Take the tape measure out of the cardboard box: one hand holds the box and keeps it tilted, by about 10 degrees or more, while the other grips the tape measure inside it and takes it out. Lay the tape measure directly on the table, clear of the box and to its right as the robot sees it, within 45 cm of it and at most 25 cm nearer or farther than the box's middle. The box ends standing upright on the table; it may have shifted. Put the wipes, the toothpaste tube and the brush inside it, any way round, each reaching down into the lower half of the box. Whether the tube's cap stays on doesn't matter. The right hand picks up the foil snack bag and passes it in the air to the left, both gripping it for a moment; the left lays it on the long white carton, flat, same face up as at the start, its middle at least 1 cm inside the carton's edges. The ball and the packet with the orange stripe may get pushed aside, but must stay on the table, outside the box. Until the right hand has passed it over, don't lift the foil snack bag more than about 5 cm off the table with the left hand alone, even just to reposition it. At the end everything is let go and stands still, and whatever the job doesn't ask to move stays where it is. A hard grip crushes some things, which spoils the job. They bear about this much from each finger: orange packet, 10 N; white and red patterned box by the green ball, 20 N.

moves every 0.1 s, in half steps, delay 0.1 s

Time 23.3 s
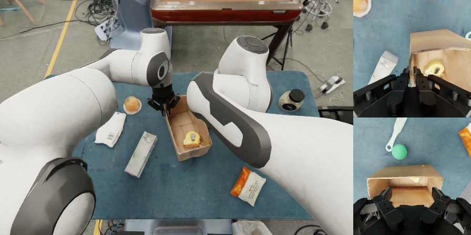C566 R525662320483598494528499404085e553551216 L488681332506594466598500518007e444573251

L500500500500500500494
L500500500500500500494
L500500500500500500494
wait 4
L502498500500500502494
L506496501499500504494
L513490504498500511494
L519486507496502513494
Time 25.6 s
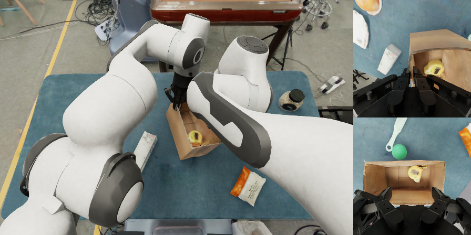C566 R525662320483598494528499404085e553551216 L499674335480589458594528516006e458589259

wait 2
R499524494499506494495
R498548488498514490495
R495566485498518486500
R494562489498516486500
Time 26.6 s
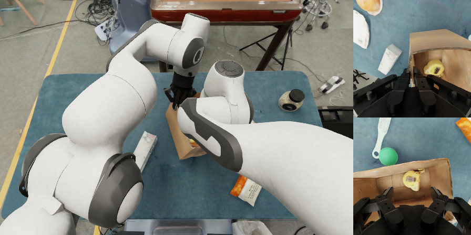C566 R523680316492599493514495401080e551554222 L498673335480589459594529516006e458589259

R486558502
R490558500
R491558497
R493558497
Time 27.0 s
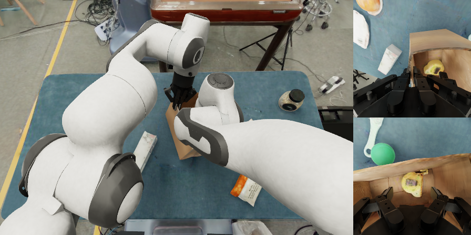C566 R521692316492599493514495401080e549558229 L498673335480589459594529516006e458589259

R491556497
R494554499
R492546499
R492540499
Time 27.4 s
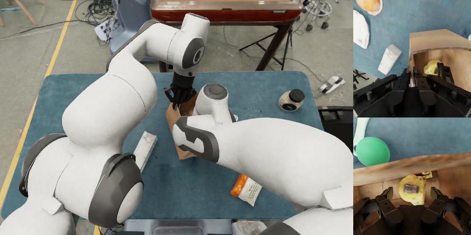C566 R520704315492599493514495401080e547562235 L498673335480589459594529516006e458589259

R490528500
R492520501
R496510503
R498504502
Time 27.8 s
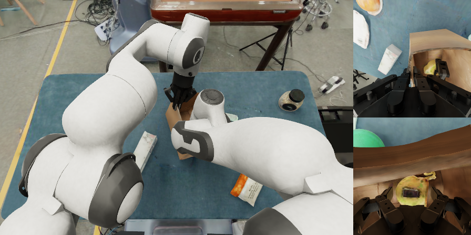C566 R518709314492599494514495401080e546565239 L498673335480589459594529516006e458589259

R498502502500502498460
R498502502500502498460
R500502502500500498460
R502502502500500500460
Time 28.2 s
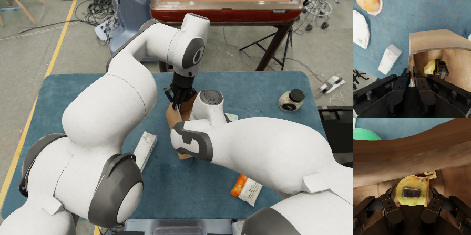C566 R518709314492600494513495401065e546565239 L498673335480589458594529516006e458589259

R500502502500500500460
R500502500500500500460
R500502500500500500460
hold
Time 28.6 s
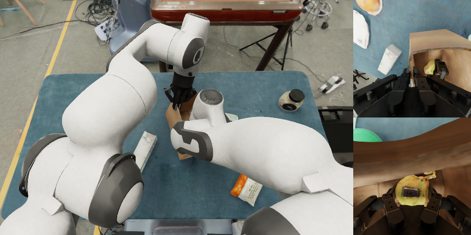C566 R518709314493600494513495401063e546564238 L498673335480589459594529516006e458589259

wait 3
R502490502
R505478503
R509444504
R511416504
R515392503499500504490
R519388503499500506490
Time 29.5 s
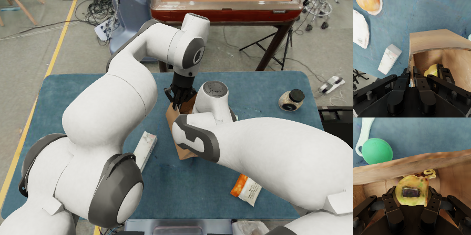C566 R520697316492600494513495401063e548560233 L498673335480589458594529516006e459589259

R523388504497500515490
R523388506496500521490
R523396506496500523490
R523400504498500521490
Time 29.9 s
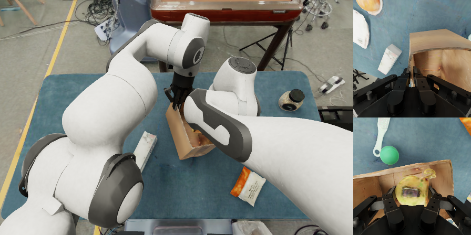C566 R525674318481598493513495401063e553554221 L498673335480589458594529516006e458589259

R508444499498500513490
R499480496
R495508495
R496502499
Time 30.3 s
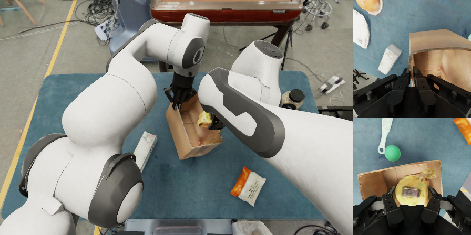C566 R528665318474596491513495401063e555552216 L498673335480589458594529516006e458589259

R498492500
R498494498
R499498496
hold
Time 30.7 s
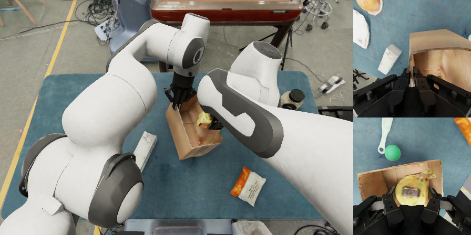C566 R527665318474596492513495401063e555552217 L498673335480589458594529516006e458589259

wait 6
R523506502501502494490 L489506498503500491494
R547512504502506487490 L479514494505500485494
R563516503501506484490 L467518488507498481494
R561516501501506484490 L469516485507500481494
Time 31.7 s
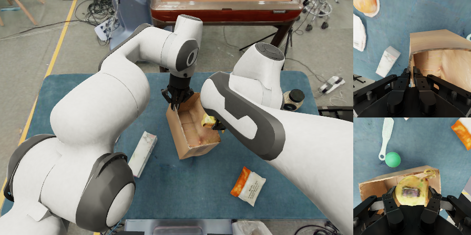C566 R534666319479598493510495401063e555552216 L496675335486591461596522517006e455584257

R555516502501506484490 L477518486507500481494
R555518502503504483490 L477520486505498481494
R549526501503504483490 L477520488505498481494
R543532502503506483490 L480518489505500483494
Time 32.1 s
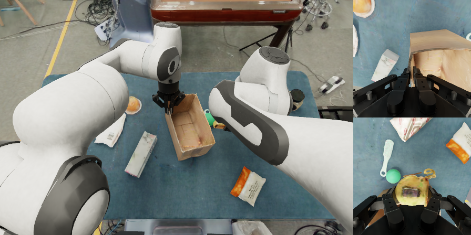C566 R545670319490599495506496400063e556552217 L490679333499593465598507517006e448576253

R531542503501506484490 L488510492504500489494
R525546504501506484490 L495504493
R517552503501506484490 L499500496500500498534
R513556504503506483490 L502500498500500498534
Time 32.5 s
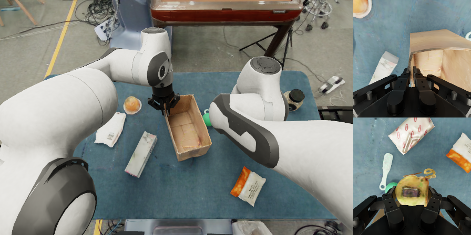C566 R551678319501600496500496400063e556553221 L488681333505594467598501517007e444573251

R511560504503504483490 L500500498500498500531
R511560504503504483490 L500500498500498500523
R511552502501504486490 L495472507500500500514
R509544503502504487490 L491444518500500500505
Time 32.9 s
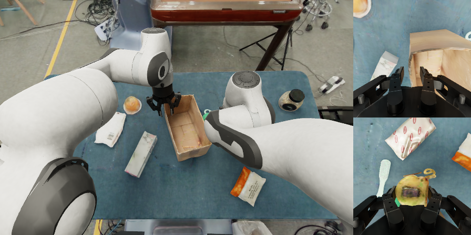C566 R553690319512599498496498400063e555556227 L488680333506594467598500517038e444573251

R509534503503504491490 L489430520
R507544505501502492490 L477454508498502500516
R507554503501502494490 L465482498498504498516
R505560503 L449500489498506500516
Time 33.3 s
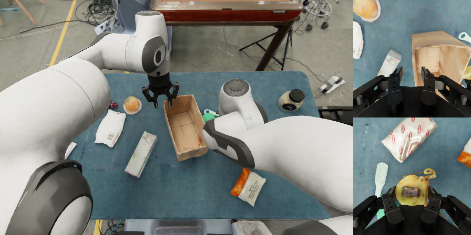C566 R555699319518598498494499400063e553560233 L484670336505594467599500516045e443571250

R503556504 L442504482498508500507
R503544504 L445508477498508500500
R501540506 L446512481500506500500
R501526504 L442510484500506500500
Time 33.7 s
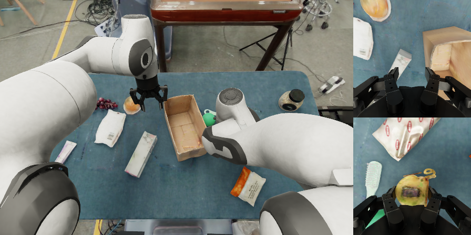C566 R555710319518598498493499400063e552565240 L473671332504594465599500511056e440568247

R503516504 L444510480498508500500
R505504503 L446510481498508500500
R503502504 L444510482500508502500
R502502502500498498517 L444508482500508502500
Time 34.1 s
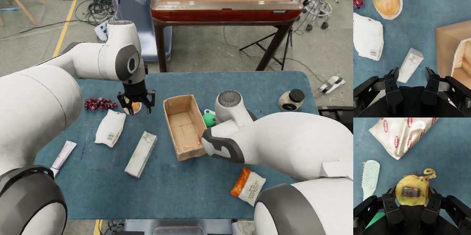C566 R555713319518598498493499400063e551566242 L461673329502593464600500505056e437566244

R502502502500498498517 L444508480500506500500
R502502502500500498517 L446510481500506500500
R502502502500500498512 L442512482500508500500
R503472504500500502479 L448508483498508500500
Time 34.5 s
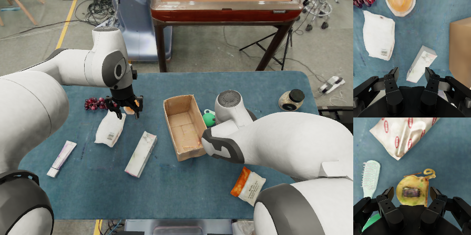C566 R555713319519598498493500400079e551566241 L450675325500593463600500500056e434563242

R503442508501502506476 L454506484498506500500
R505434507501502506479 L465506488
R507458517501504516489 L461508487500504502500
R507486529503508528500 L450508485500508502500
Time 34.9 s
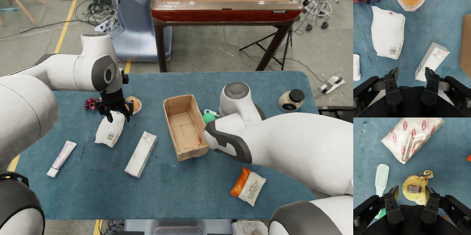C566 R556703322515599499492501400057e554562237 L441676322498593462600500496056e432562240

R516490546505510538500 L442508480500508500500
R519488549505510540500 L442508480500506500500
R507490548505508540500 L444510482500508500500
R509492549505508540500 L446510481498508500500
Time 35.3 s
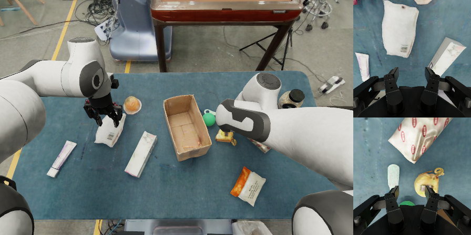C566 R559700330490599503484501401056e562564238 L429678318496592462600500490056e430561238

R513490549507510537500 L444510482498506500500
R512490547507510537500 L442508482500506502500
R506494535505506528500 L444508484500508502500
R503496526504504522500 L446510481500508500500
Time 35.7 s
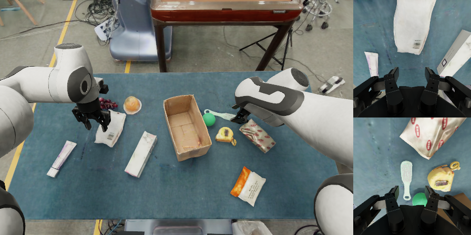C566 R562698340466594509476500403056e572568242 L418680315494592461599500485056e428560237

R497496515502502510500 L446510481498508500500
R497496505 L442510482498508500500
L444508482498508500500
L446508483500506500500
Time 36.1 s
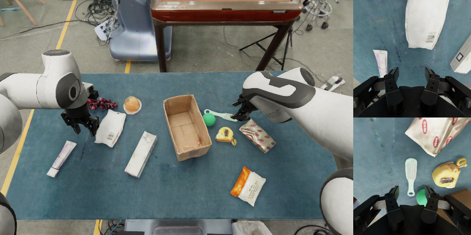C566 R562698343460591510475500403056e575570243 L406683311492592461598500479056e425560236

L444510482500506502500
L444510482500508502500
L446510481500508500500
L446508481498508500500
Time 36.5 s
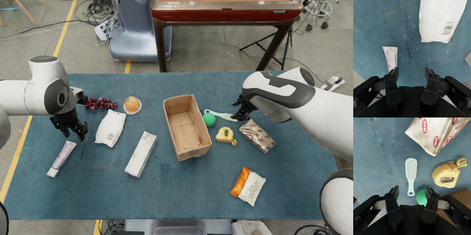C566 R562698343460591510475500403056e575570243 L395685308489591461597500474056e423560235

L444508482498506500500
L447508485498506500500
L466508492
L472508491500504502500
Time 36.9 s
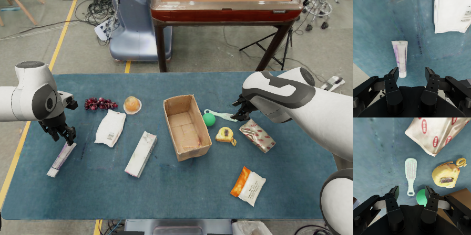C566 R562698342460591510475500403056e575570243 L384686304488591460595500470056e420560235

L476506492
L470506489500504500500
L472504491
L485502497
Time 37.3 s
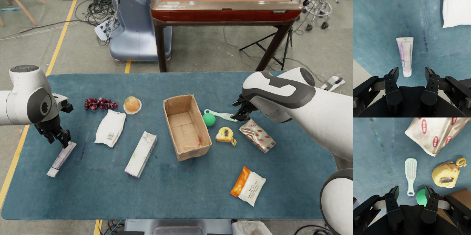C566 R562698342460591510475500403056e575570243 L379687302487591461594500467056e419560235

L492502499
L489504498500502502500
L483504495498504502500
L483504495
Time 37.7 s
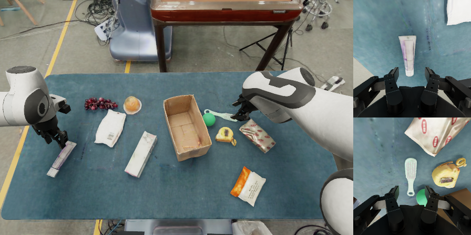C566 R562698342460591510475500403056e575570243 L376688301486591461594500466056e418560235

L485504497
L487502498
L492502499
hold
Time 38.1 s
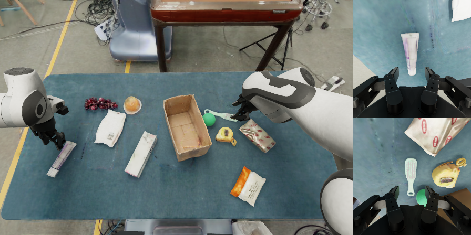C566 R562698342460591510475500403056e575570243 L374688301485591460594500465056e418561235

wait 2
R498526502 L498526502500500500509
R497550505500502502500 L498550502500498500509
R497564509 L498566500500496500506
R498556511 L496562503
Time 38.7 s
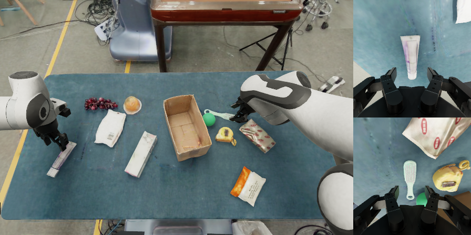C566 R562704342459591510474499403056e576572246 L374695301486591460594500466065e417563238

R499536508 L497552505500496500500
R499530504 L498552502
R499522504 L498548502500496500500
R499516504 L498540502
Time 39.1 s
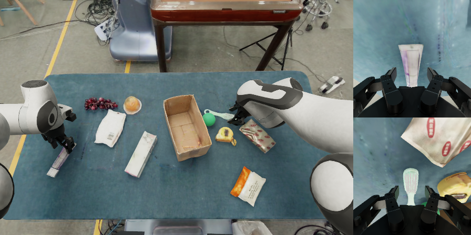C566 R562712343459591510474499403056e578577250 L374707301486590460595500468065e415568245

R499504504 L498524502
R499502504 L500516500
L500508500
hold
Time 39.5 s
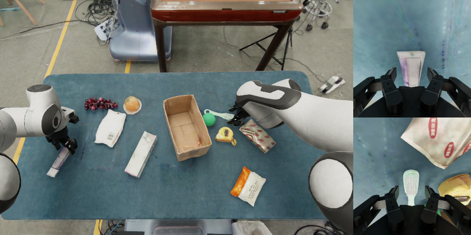C566 R562713343459591510474499403056e578578250 L374712301487591460595500468065e414571247

R500502502500500500460 L500500500502498500460
R500502502500500500460 L500500500500498500460
R500502502500500500460 L500500500500500500460
R500502502500500500460 L500500500500500500460
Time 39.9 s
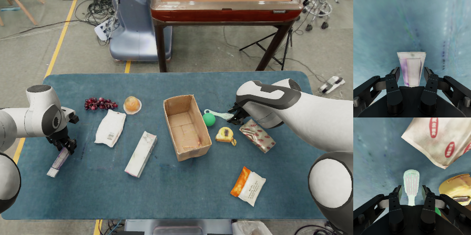C566 R562713343459591510474499403039e578578250 L373712301487591460595500469048e414571248

R500500500500500500466 L500500500500500500460
R500502500500500500470 L500500500500500500460
R500502498500500500470 L500500500500500500460
R500502498500500500470
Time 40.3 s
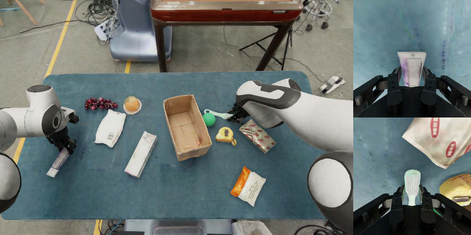C566 R562713343459591511474500403030e577578250 L373712301487591460595500469044e414571247

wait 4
R500490500 L500488500
R500478500 L500476500
R506444499499498494490 L514448501504504497490
R510416498498494488490 L528428499507508493490
R518394497498488476490 L555416500516516487490
R524390496496486468490 L567414500522522484490
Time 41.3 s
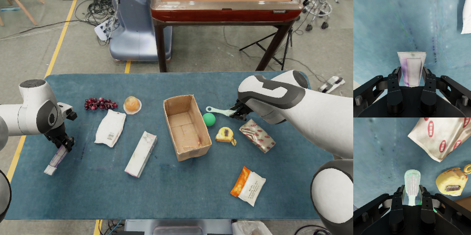C566 R563701344464593509478501403030e574572245 L377701302488593465593498464044e417565240

R530392495496484464490 L577418500523524482490
R530392495496484464490 L577418500523524482490
R534392496496484464490 L576420505523526482490
R532390496495484462490 L578418502523526482490
